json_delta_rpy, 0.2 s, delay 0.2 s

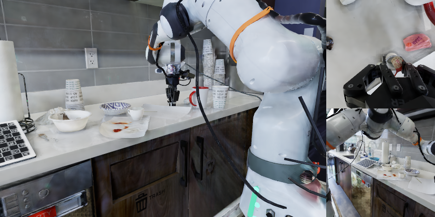R 669 -318 14, 0 0 -100, -93 37 0, 32. Camera -182 486 270, 74 -64 -23, -66 -75 0

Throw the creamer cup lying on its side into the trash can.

{"arm": {"position": {"x": 0.5, "y": -0.1, "z": 23.7}}}
